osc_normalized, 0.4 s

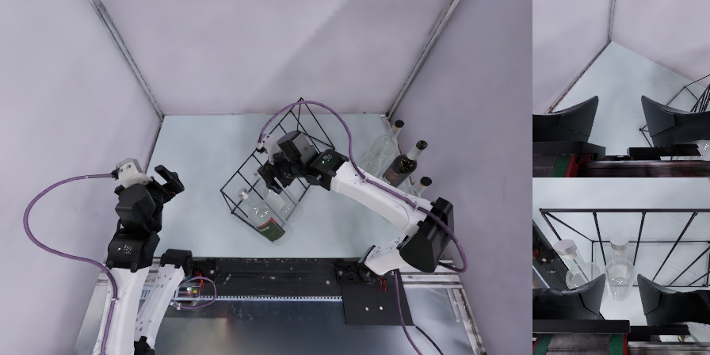R 260 5 205, 39 59 -71, 83 -55 -1, 64. L 217 343 264, 92 30 -25, 36 -90 25, 86. Camera -121 11 856, 51 3 -86, 1 -100 -2

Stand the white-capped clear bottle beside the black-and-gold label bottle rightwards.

[0.076, 0.172, -0.148, 0.006, -0.012, -0.017, -0.20, 0.000, 0.000, 0.000, 0.000, 0.000, 0.000, -1.00]
